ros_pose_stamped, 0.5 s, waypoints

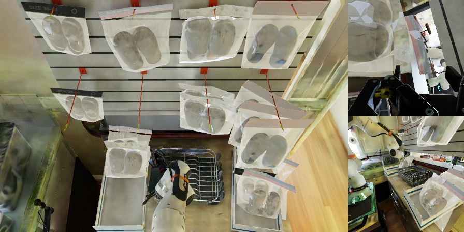R 626 137 282, 76 59 -26, 43 -17 89, 70. Camera -16 2 1504, 59 2 -80, 3 -100 0
pose: {position: {x: 0.6261, y: 0.1374, z: 0.2817}, orientation: {x: 0.489, y: 0.628, z: 0.587, w: 0.152}}
gripper: {position: 0.0698}

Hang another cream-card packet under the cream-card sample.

pose: {position: {x: 0.6226, y: 0.1389, z: 0.2487}, orientation: {x: 0.506, y: 0.634, z: 0.564, w: 0.155}}
gripper: {position: 0.0699}
